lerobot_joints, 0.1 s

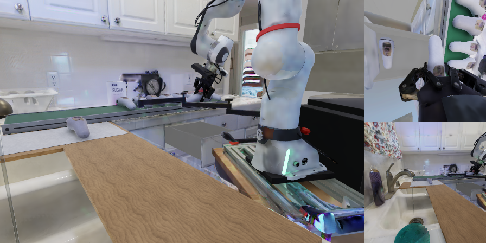R joints -57 11 -25 -130 52 151 23, 108 -597 95, 34 -30 -89, 45 -78 44, 59. Camera 400 591 237, -16 -96 -22, -99 17 0
{"j1.pos": -57.0, "j2.pos": 11.4, "j3.pos": -25.4, "j4.pos": -129.6, "j5.pos": 52.0, "j6.pos": 151.1, "j7.pos": 22.8, "grip.pos": 67}

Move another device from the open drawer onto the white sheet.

{"j1.pos": -54.9, "j2.pos": -0.5, "j3.pos": -28.4, "j4.pos": -132.3, "j5.pos": 35.7, "j6.pos": 145.2, "j7.pos": 38.2, "grip.pos": 21}
